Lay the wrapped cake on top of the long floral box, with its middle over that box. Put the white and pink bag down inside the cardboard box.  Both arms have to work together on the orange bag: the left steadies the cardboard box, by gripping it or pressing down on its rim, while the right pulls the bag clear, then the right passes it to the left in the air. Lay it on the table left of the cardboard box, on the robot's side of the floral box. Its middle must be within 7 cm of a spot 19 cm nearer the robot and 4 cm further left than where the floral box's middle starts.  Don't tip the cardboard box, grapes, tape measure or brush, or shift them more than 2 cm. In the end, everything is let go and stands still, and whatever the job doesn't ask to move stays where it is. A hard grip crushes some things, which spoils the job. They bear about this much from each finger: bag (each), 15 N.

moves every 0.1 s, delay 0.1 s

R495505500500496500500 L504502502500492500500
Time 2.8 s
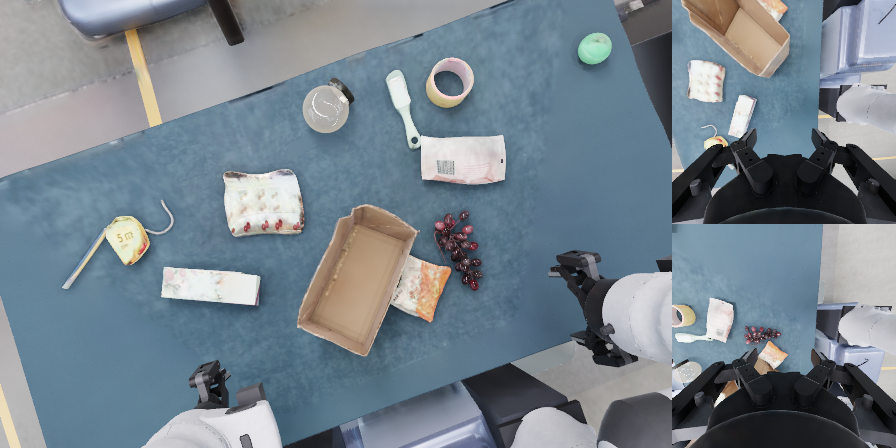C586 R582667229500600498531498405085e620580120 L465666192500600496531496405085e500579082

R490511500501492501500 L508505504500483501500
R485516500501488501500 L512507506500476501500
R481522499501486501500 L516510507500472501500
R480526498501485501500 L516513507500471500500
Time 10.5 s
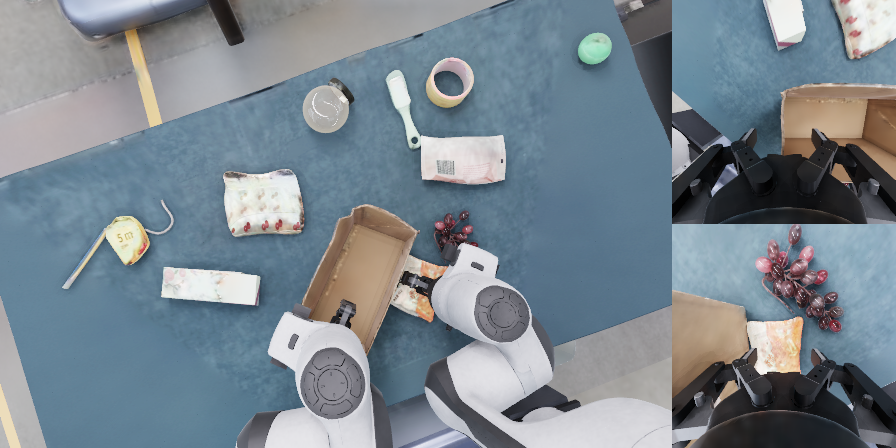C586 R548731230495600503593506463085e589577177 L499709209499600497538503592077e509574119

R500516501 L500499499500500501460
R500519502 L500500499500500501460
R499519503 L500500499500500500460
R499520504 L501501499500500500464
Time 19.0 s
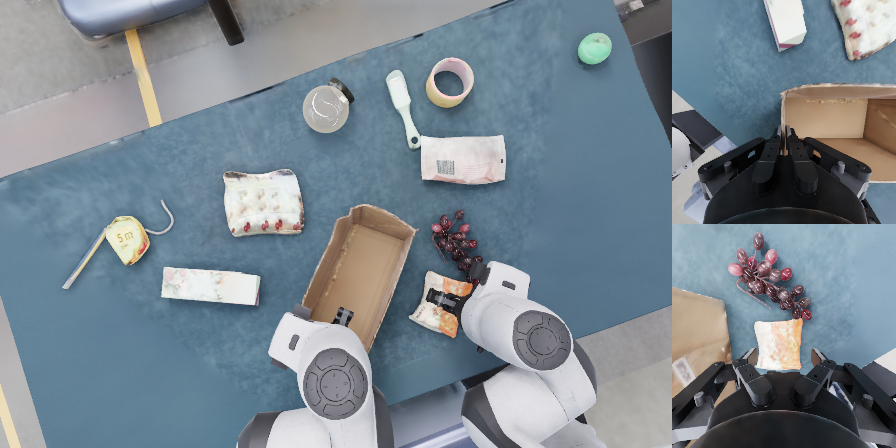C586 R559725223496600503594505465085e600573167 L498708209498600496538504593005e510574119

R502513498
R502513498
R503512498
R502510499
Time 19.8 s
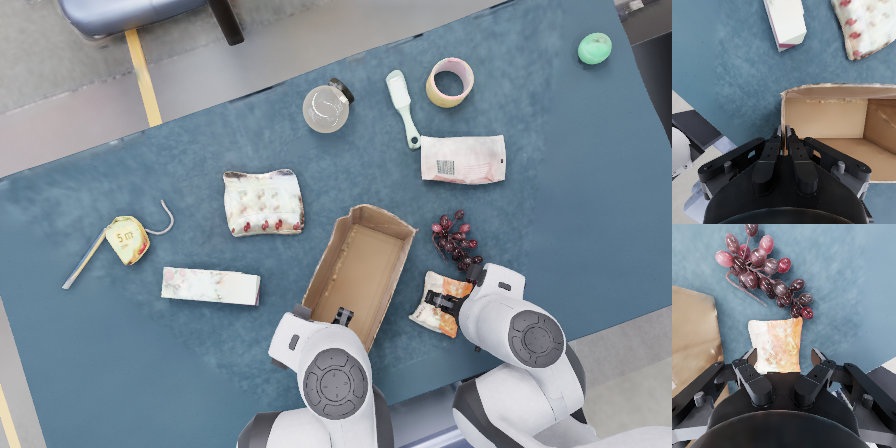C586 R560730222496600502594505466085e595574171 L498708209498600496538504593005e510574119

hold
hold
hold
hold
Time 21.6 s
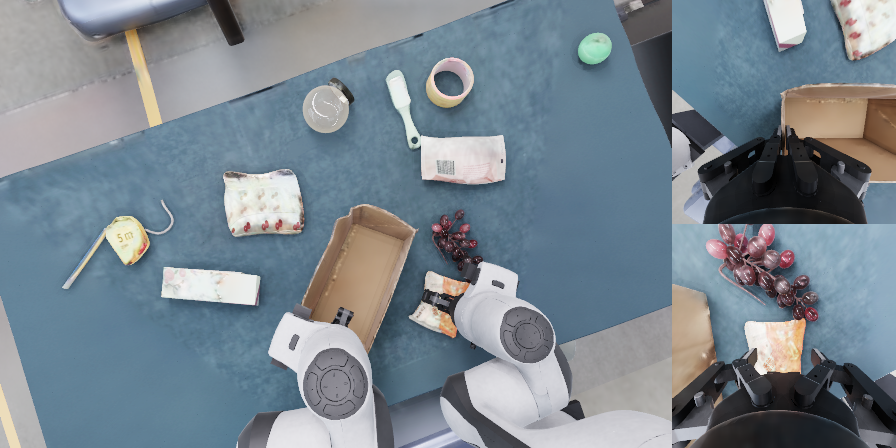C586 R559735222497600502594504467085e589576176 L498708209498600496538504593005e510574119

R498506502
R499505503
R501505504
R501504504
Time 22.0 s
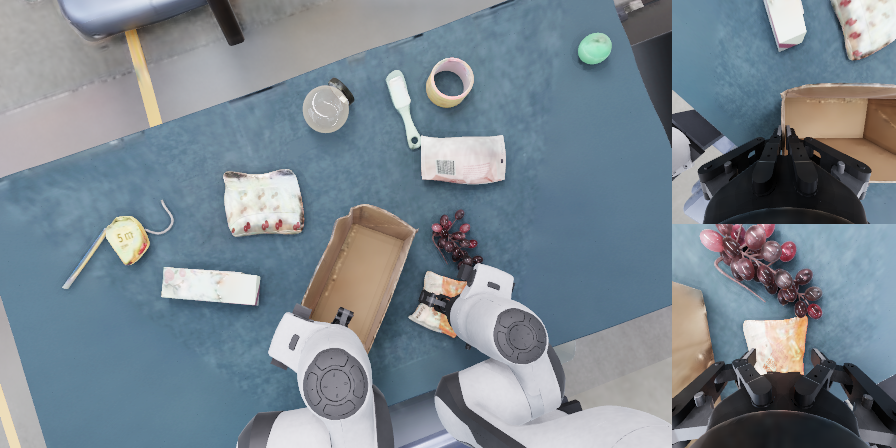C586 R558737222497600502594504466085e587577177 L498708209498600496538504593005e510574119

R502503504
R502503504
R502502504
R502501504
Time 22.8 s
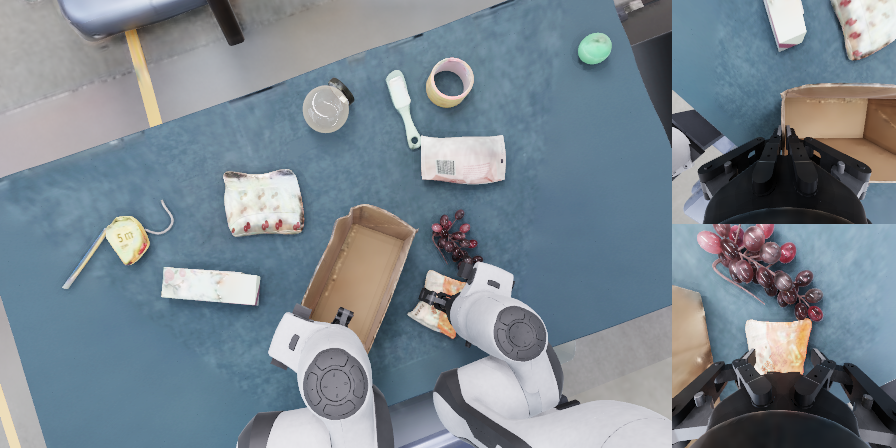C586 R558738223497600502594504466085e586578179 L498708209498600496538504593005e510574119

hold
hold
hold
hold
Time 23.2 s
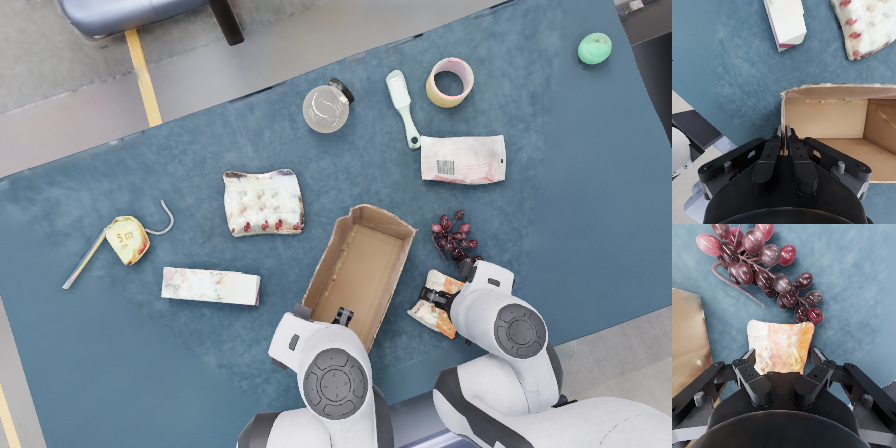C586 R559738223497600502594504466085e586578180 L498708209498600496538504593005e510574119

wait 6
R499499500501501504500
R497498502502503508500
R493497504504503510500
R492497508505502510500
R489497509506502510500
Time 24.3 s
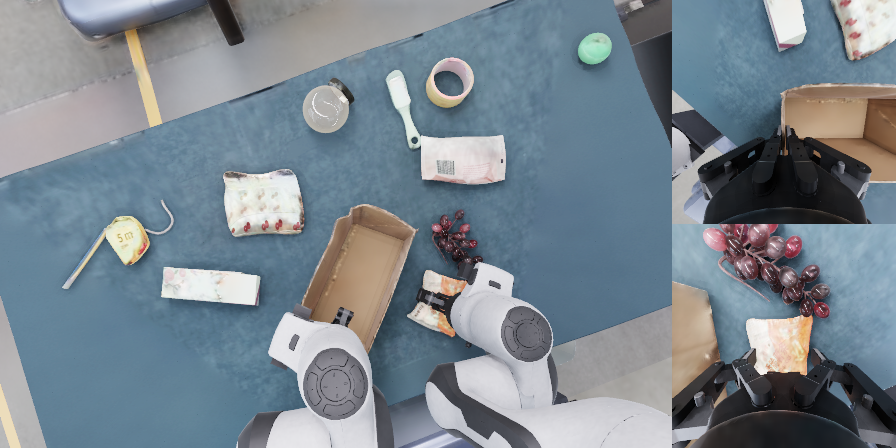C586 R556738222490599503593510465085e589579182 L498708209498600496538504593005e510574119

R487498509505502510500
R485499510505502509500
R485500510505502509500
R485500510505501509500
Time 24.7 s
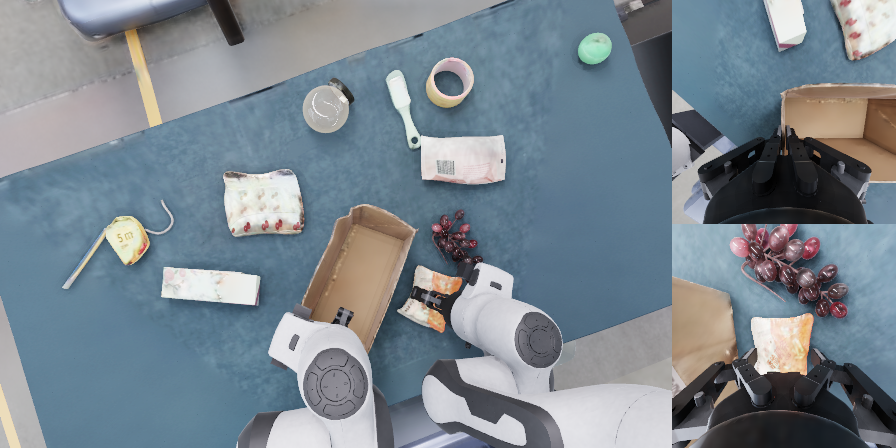C586 R550736224480598507591521465085e596580189 L498708209498600496538504593005e510574119

R485500509504501509500
R488500508503500507500
R491501508503500506500
R493500507503500505500e520516525
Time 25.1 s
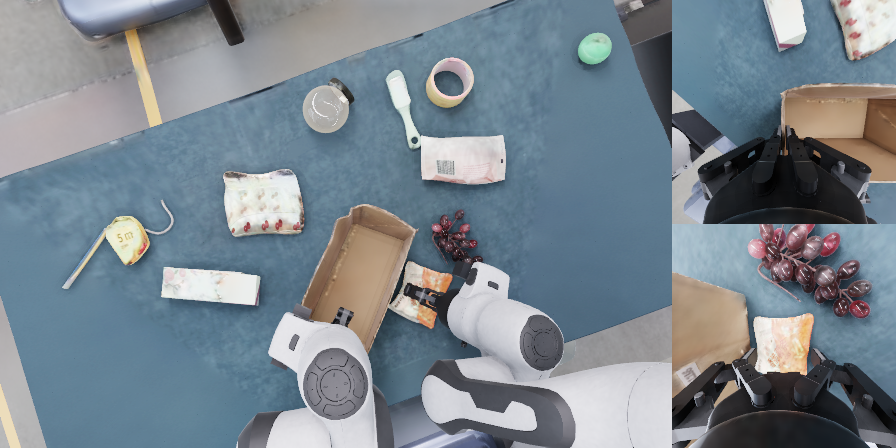C586 R545736226473596510589529465085e601583196 L498708209498600496538504593005e510574119

R493500506503500505500e521516525
R496501504502500504500
R496502505502501504500
R498502505502501504500
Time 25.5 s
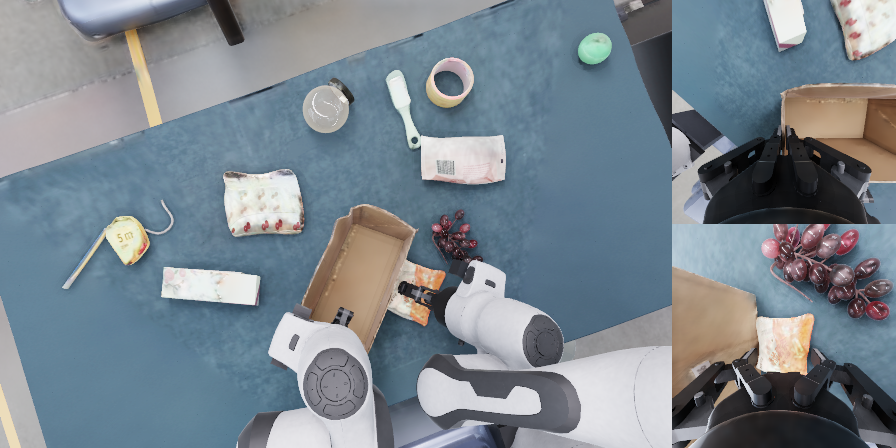C586 R542735228468594512588534467085e605586201 L498708209498600496538504593005e510574119

R499502504502501503500
R501502502
R502502502
R503501501
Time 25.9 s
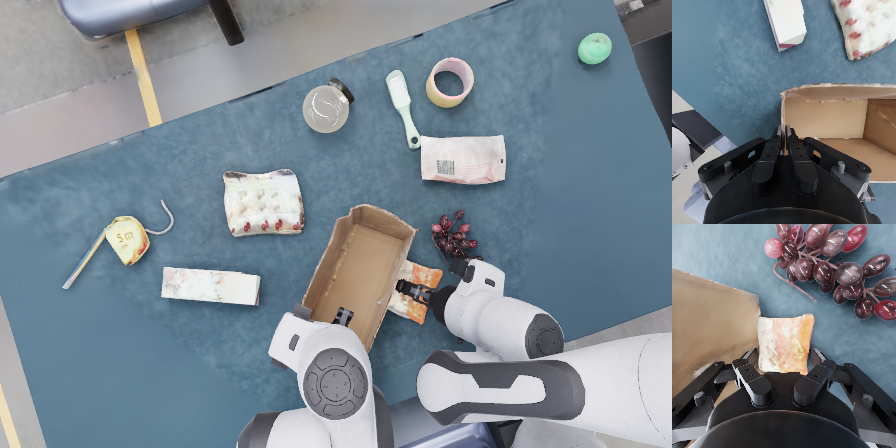C586 R541735228465593513586537466085e608589205 L498708209498600496538504593005e510574119

R504501501
R504501501
R504501501
R503502499
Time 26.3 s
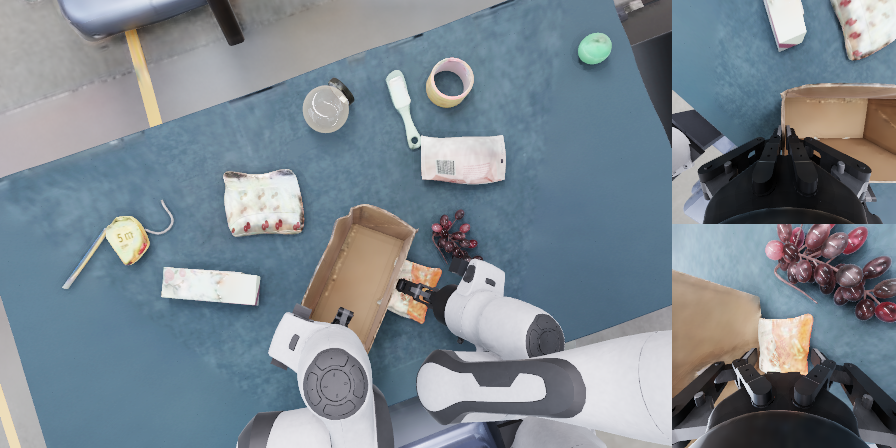C586 R541735229465593514586538466085e609589205 L498708209498600496538504593005e510574119

R503501499
R502501498
R502501498
R502500498
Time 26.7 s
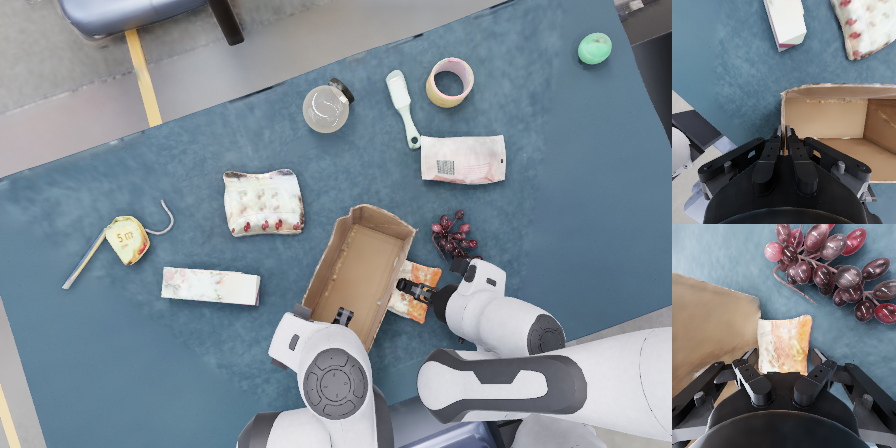C586 R541735229464592514586538466085e610590206 L498708209498600496538504593005e510574119

R502501498
R502501498
R502501498
R502501498
R502501498
R502501499
R502501499
R502501499
R502501499
R502501499
R502501499
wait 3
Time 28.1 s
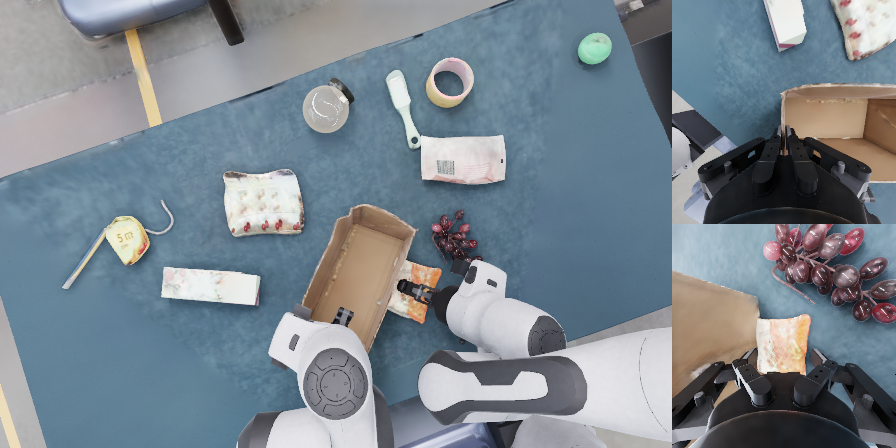C586 R542736229465593514586538467085e610590206 L498708209498600496538504593005e510574119

hold
hold
R504498499501500501460
R507497498501500502460
R509495497501500503463
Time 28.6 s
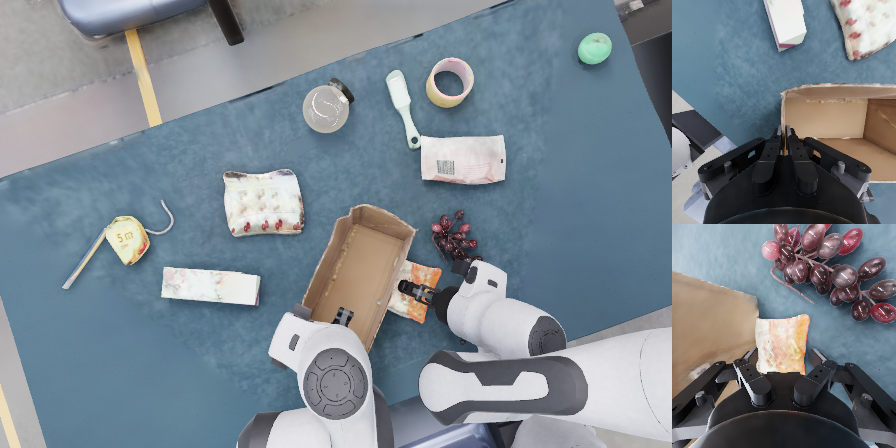C586 R543736228465593514586538467075e610590206 L498708209498600496538504593005e510574119

R506493499502500505478
R502492501503501506492
R498493502502501505500
R497495503503502506500e524515511
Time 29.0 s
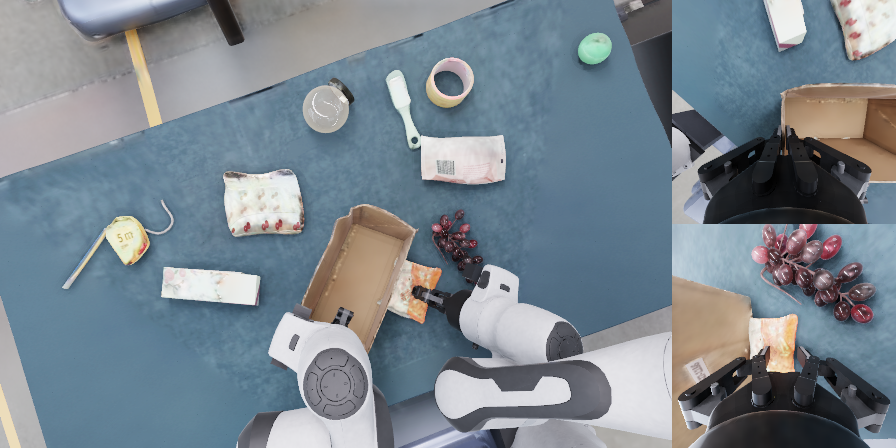C586 R546735227463592514586540468045e616591206 L498708209498600496538504593005e510574119

R497497503503501508500
R496498503503501509500
R495499504503502509500
R493500505502501507500
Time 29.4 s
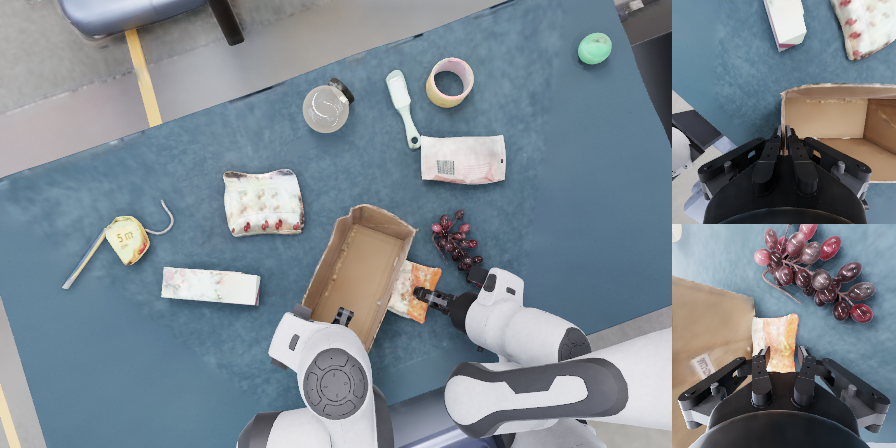C586 R546734227458589517583545469045e622594209 L498708209498600496538504593005e510574119

R491500505502501505500
R490500505501500503500
R490499505e499506506
R490499506
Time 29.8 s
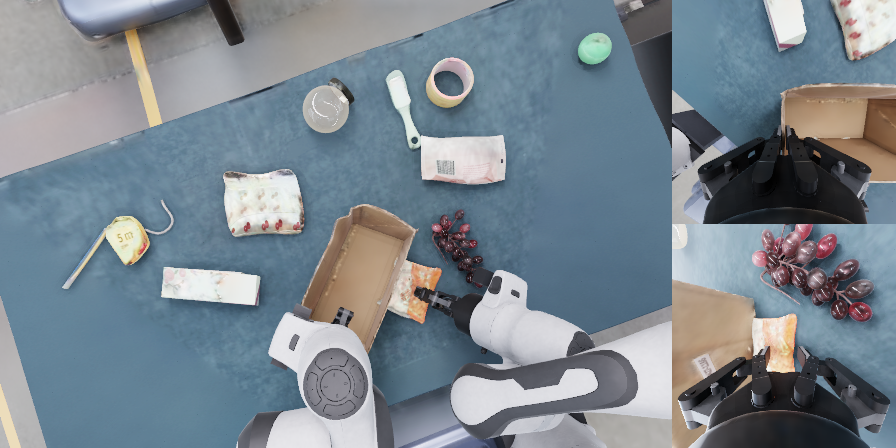C586 R547734227455587518581548468045e627598212 L498708209498600496538504593005e510574119

R490499506
R491499506
R491499506
R491499506
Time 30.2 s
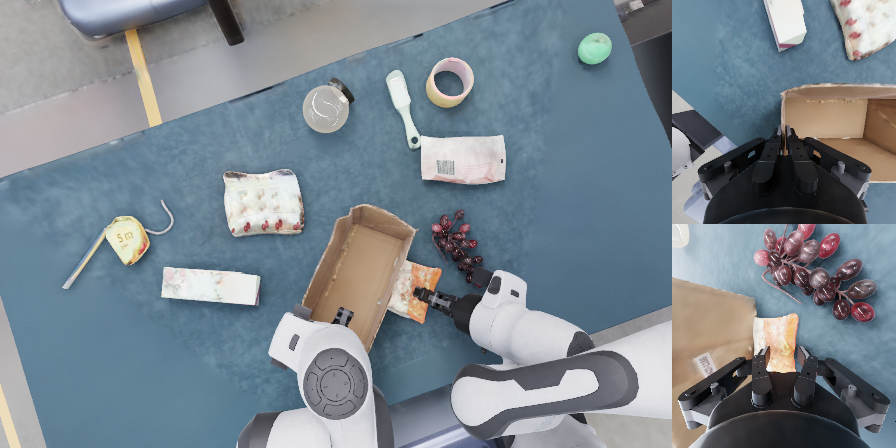C586 R546734227455587518581549469045e627598212 L498708209498600496538504593005e510574119

R491499506
R489499507
R486498508
R484498509
R483498509
R484497509
R485496509
R485493509
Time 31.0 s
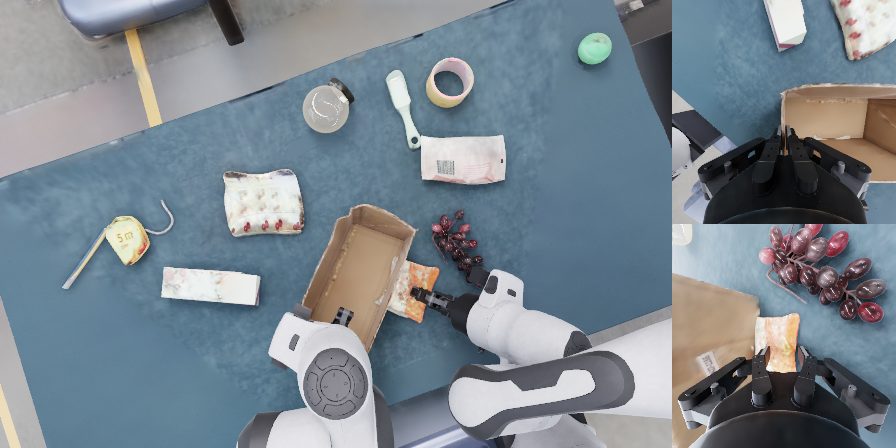C586 R545734227454587518582549470045e626598212 L498708209498600496538504593005e510574119

R485489509
R485484509
R484480509
R484477510
R485475509 L504501500
R485475508 L505501500
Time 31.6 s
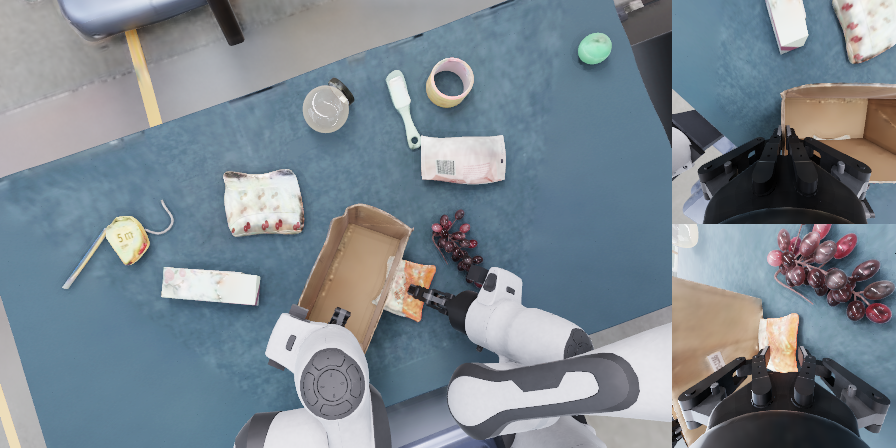C586 R543731228453586518581550469045e626596210 L497708209498600496537504593005e510574119

R485475507 L506501500
R485476506 L506501499
R486476506 L507501499
R486478506 L507502499
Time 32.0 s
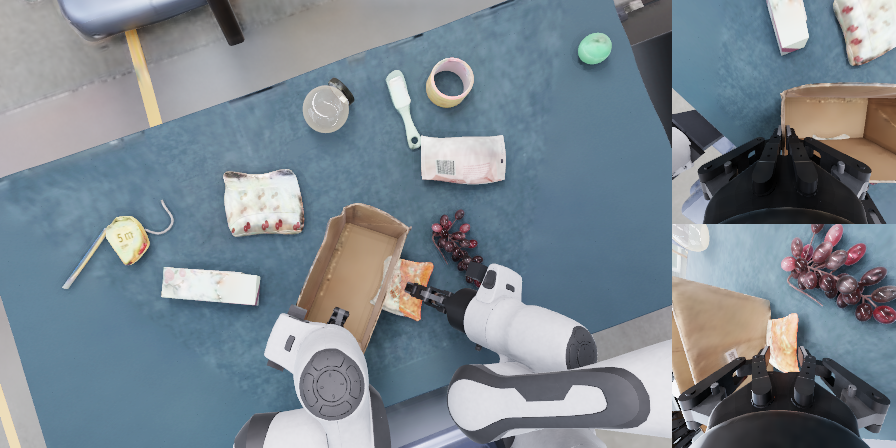C586 R541726229452586518580551470045e625591205 L497708209497600497536504593005e510574119

R486480507 L507502499
R487485507 L507502499
R488488508 L507502499500502498495
R490490507 L507502499500502498495
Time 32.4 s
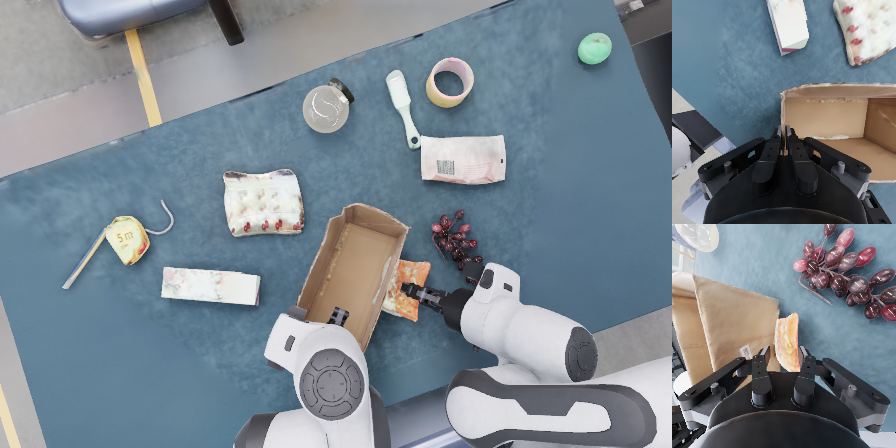C586 R538722230452586518580551470045e624587200 L497708209497600497536504593005e510574119

R491492507 L507502499500502498495
R491492507 L507502499500502498495
R492493507 L507502499500503498495
R492493507 L507502499500503498495
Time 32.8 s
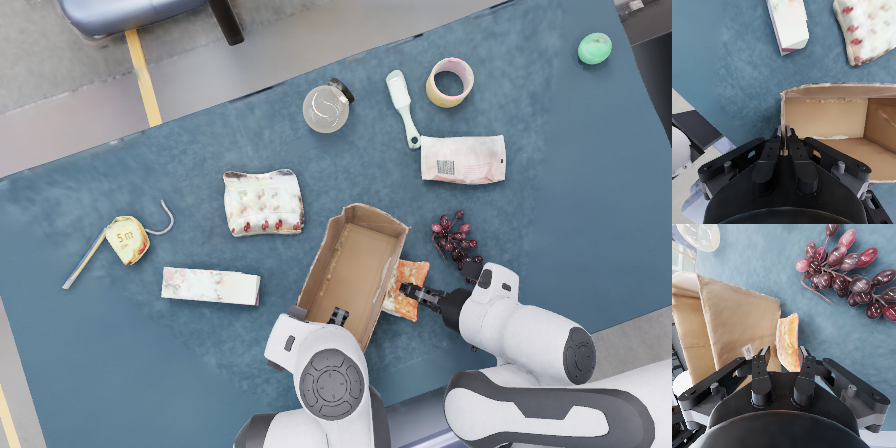C586 R538722230452586518581551470045e623586199 L497708209497600497536504593005e510574119

R492493507 L507502499500502498495
R492493507 L507502499500503498495
R492493507 L507502499500503498495
R492492508498506501500 L507502499500503498495
R492491509496511503500 L507502499500502498495
R491491510494514505500 L507502499500503498495
R492491510493516506500 L507502499500503498495
R493492506498506504500 L507502499500503498495
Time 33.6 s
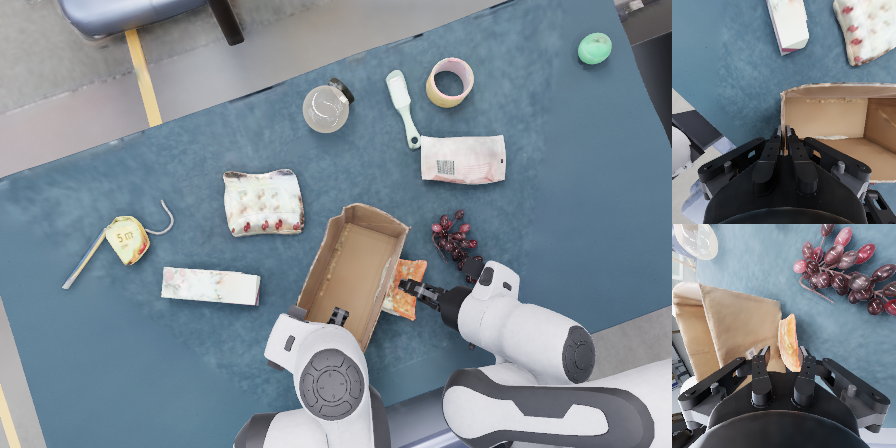C586 R537721231452586519577551463045e623586199 L497708209497600497536504593005e510574119

R492492503504497503500 L507502499500502498495
R491492501508489502500 L507502499500503498495
R491492500512484502500 L507502499500503498495
R492493499513482501500 L507502499500503498495
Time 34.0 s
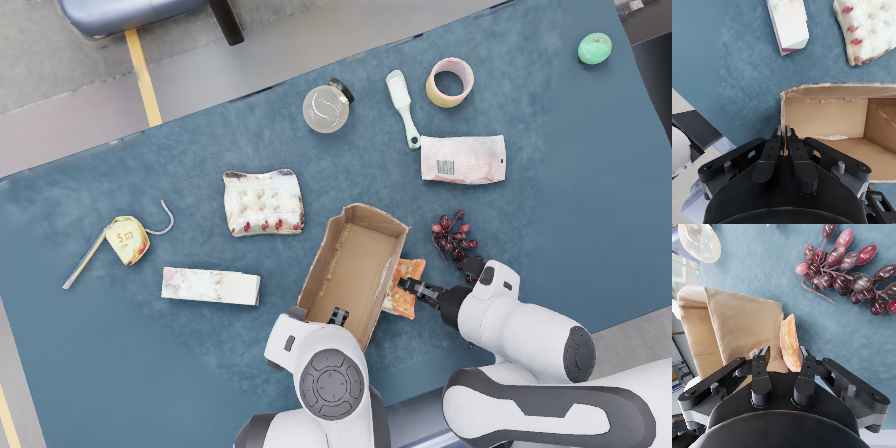C586 R536720231451585520578553466045e623587200 L497708209497600497536504593005e510574119

R493495498513482501500 L507502499500502498495
R495496501506492503500 L507502499500502498495
R496496503499503504500 L507502499500502498495
R497497505494510505500 L507502499500503498495
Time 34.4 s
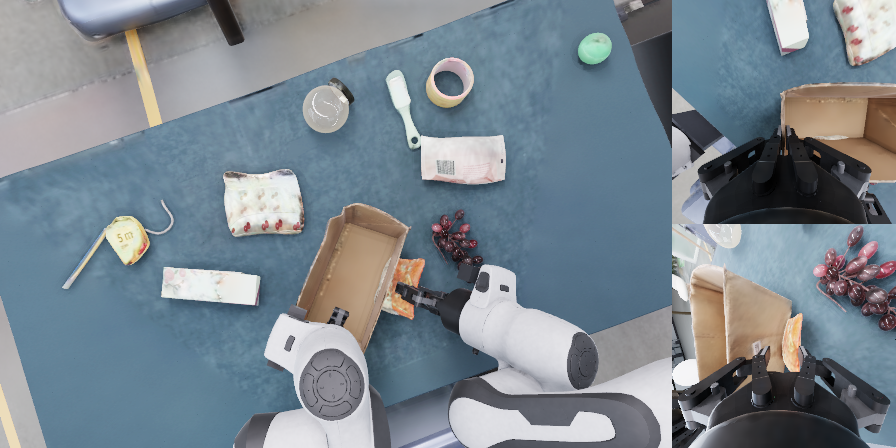C586 R535719231448583521581555482045e625588201 L497708209497600497536504593005e510574119

R497497506492514506500 L507502499500502498495
R496496505493512505500 L507502499500502498495
R495496505495508504500 L507502499500502498495
R495496504497505503500 L507502499500502498495
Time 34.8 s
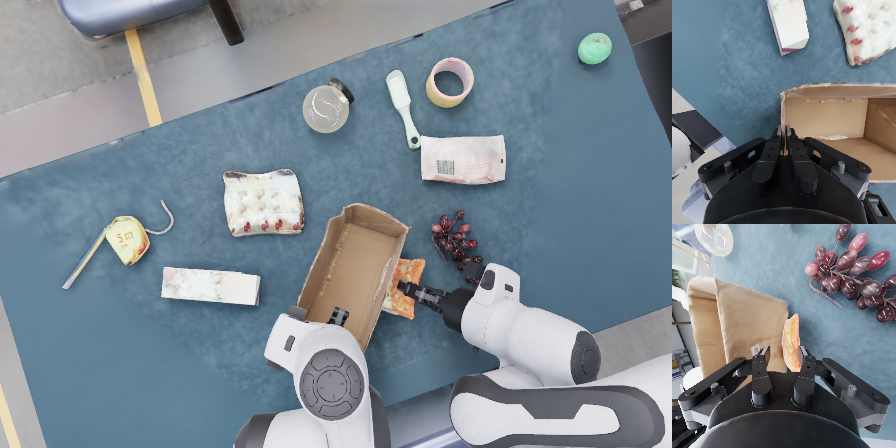C586 R536720231448583521578556472045e627589202 L497708209497600497536504593005e510574119

R494496504498504503500 L507502499500502498495
R494495504498504502500 L507502499500502498495
R494496504498503502500e501501501 L507502499500502498495
R494496504498503502500 L507502499500502498495
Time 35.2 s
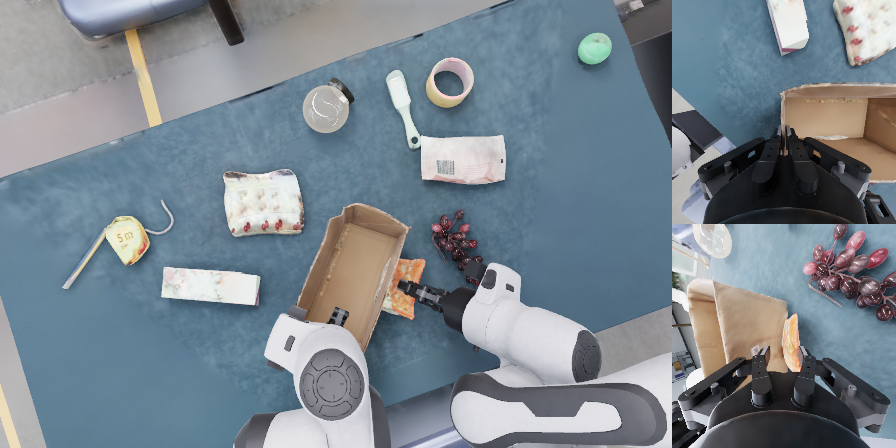C586 R536720231447582521577557471045e628590202 L497708209497600497536504593005e510574119

R494496503498503502500 L507502499500502498495
R495496504495500503500 L507502499500502498495
R495497504492498503500 L507502499500502498495
R494497503492493503500 L507502499500502498495
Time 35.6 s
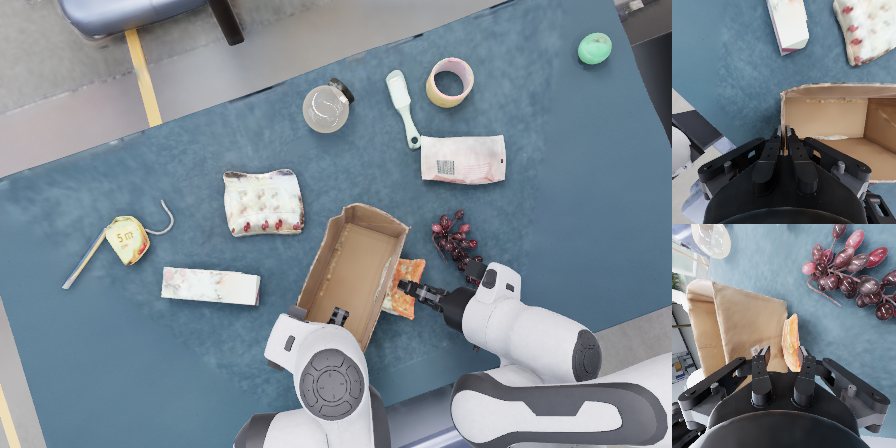C586 R536720231447583520577556469045e628590202 L497708209497600497536504593005e510574119

R494496503494489502500 L507502499500502498495
R493496501499485499500 L507502499500502498495
R493496500504483496500 L507502499500502498495
R493496500510485494500 L507502499500502498495
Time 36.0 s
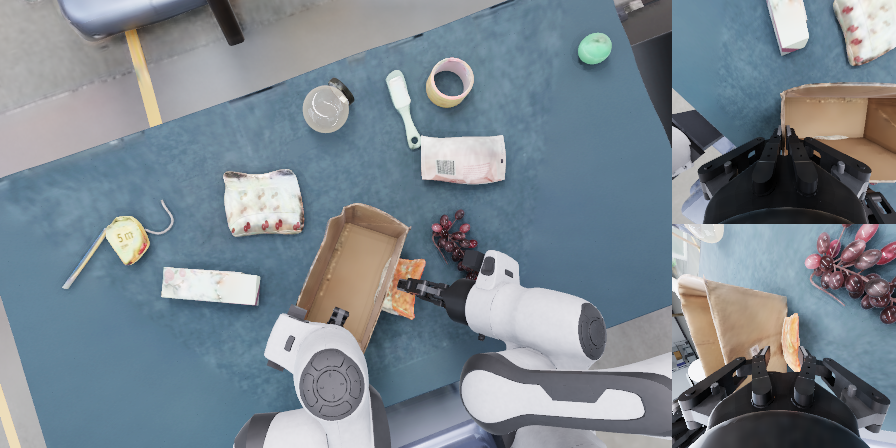C586 R536720231444582510578556473045e632590200 L497708209497600497536504593005e510574119

R494497499514487492500 L507502499500502498495
R497499500516494491500 L507502499
R500501500518501490500 L507502499
R505503499516507490500 L507502499
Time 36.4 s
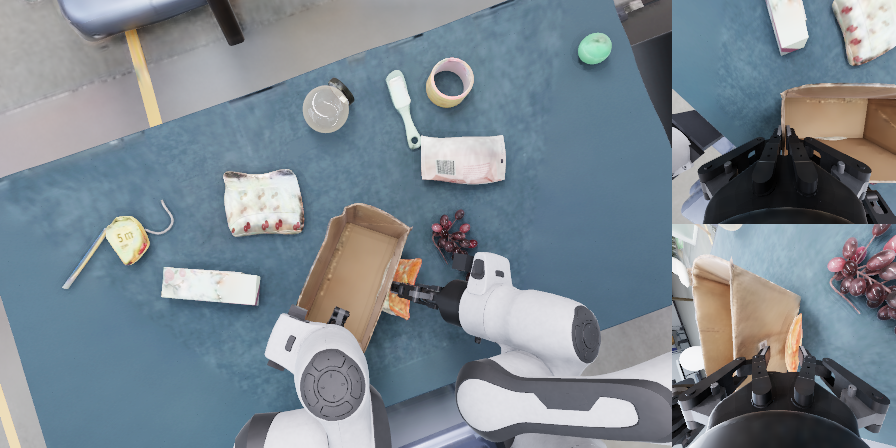C586 R532719231444582513581557487045e629589201 L497708209497600497536504593005e510574119

R508503498513512491500 L507502499
R508501500505517494500 L507502499
R508499504498520497500 L507502499
R509498507493521499500 L507502499
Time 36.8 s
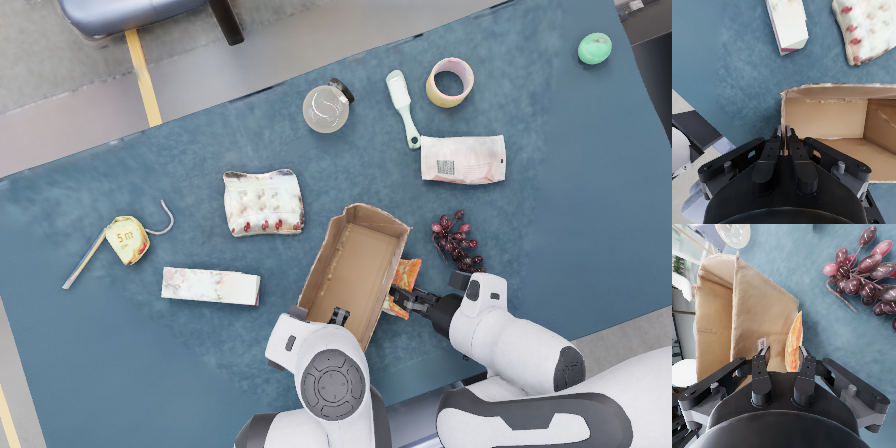C586 R532720230449582526582555484045e619590205 L497708209497600497536504593005e510574119

R510498511490521500500e488483480 L507502499
R508496512489515502500e501484478 L507502499
R507495511487508503500 L507502499
R507494510489500503500 L506502499
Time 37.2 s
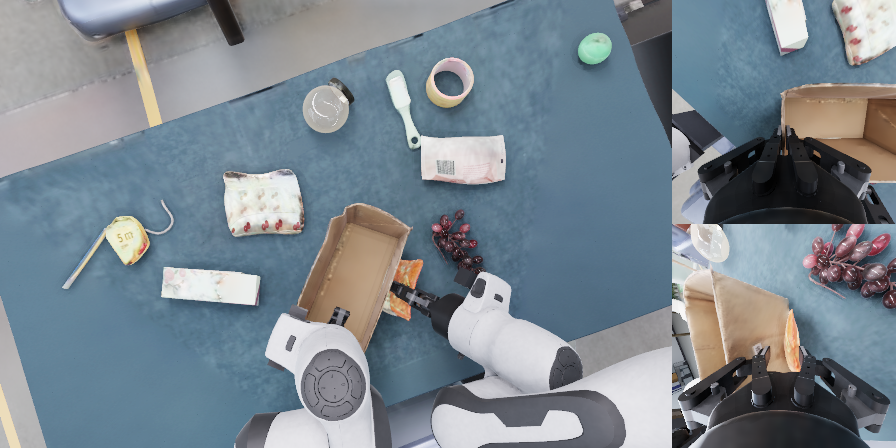C586 R533721230451584525576555465045e619589204 L497708209497600497536504593005e510574119

R508495509491494504500 L506502499
R506496506498491502500 L506502499
R504497503505489500500 L506502499
R499497499509492498500 L506502499
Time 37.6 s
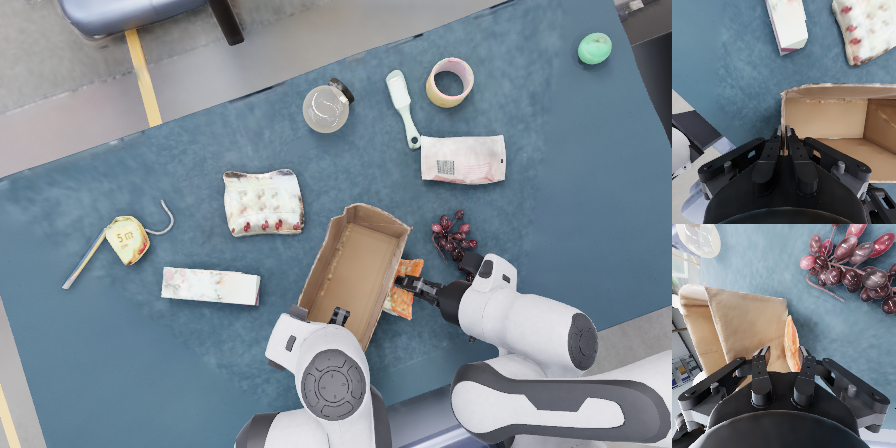C586 R535720232447583516575555464045e627589201 L497708209497600497536504593005e510574119

R497499496510495497500 L506502499
R498500495508497497500 L506502499
R500501495505498497500 L506502499
R501501496503498498500 L506502499
